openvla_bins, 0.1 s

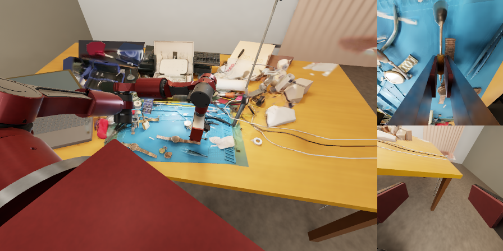R 574 373 430, 57 -34 75, 82 19 -54, 92. L 25 48 789, -12 64 75, -14 74 -66, 9. Base. Head 37 49. Camera 656, 0 -66 -75

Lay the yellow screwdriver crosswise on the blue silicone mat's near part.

128 128 128 128 128 128 254 128 128 128 128 128 128 6 128 128 128 128 128
